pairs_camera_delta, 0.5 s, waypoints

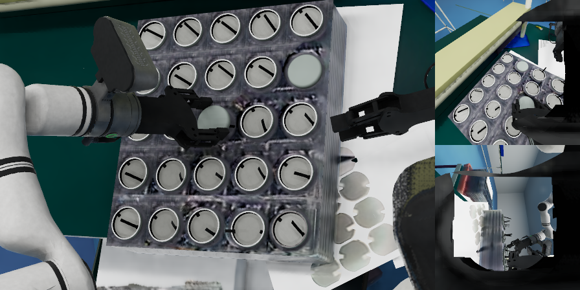R 155 -22 812, -91 25 33, -40 -28 -87, 30. L -11 -37 925, 72 1 69, 42 79 -44, 47. Camera 902, -40 -28 -87

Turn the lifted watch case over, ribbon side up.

R: position x=+0 y=+0 z=+1 rotation rx=+0.0 ry=+0.0 rz=-0.1 grip=+1 | L: position x=+57 y=+8 z=-77 rotation rx=+0.9 ry=+0.6 rz=+2.6 grip=-6
